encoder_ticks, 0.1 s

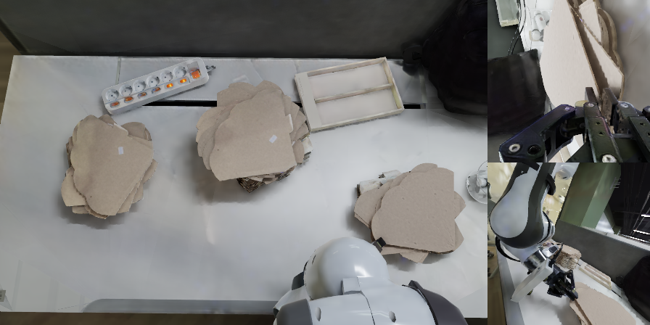R joints 9 25 -7 -157 -124 116 93, 392 -170 83, 53 -75 -41, -24 33 -91, 14. Camera 255 167 1193, 30 0 -95, 0 -100 0
2153,2337,1968,264,633,3370,3105,14

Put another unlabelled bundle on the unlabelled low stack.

2180,2287,1989,228,682,3371,3084,14
